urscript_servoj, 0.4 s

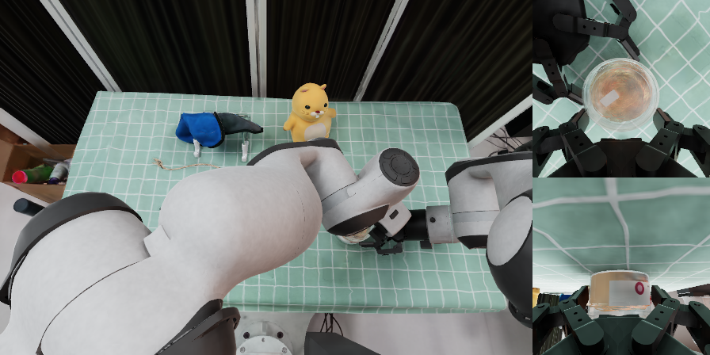R joints -12 30 -15 -137 65 107 -35, 383 -258 28, 6 87 -49, -100 6 -1, 82. L joints -30 33 -20 -112 18 142 29, 403 -216 59, 1 1 -100, -70 72 0, 83. Camera 199 -15 845, 36 1 -93, 2 -100 0
servoj([-0.2089, 0.5313, -0.2676, -2.3829, 1.1355, 1.8694, -0.6095]) # right
rq_move(10) # right
servoj([-0.5279, 0.5783, -0.3411, -1.9490, 0.3177, 2.4735, 0.5136]) # left
rq_move(6) # left

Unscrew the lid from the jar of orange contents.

servoj([-0.2060, 0.5334, -0.2663, -2.3821, 1.1346, 1.8762, -0.6049]) # right
rq_move(75) # right
servoj([-0.5549, 0.5615, -0.3215, -1.9736, 0.2827, 2.4919, 0.2615]) # left
rq_move(90) # left
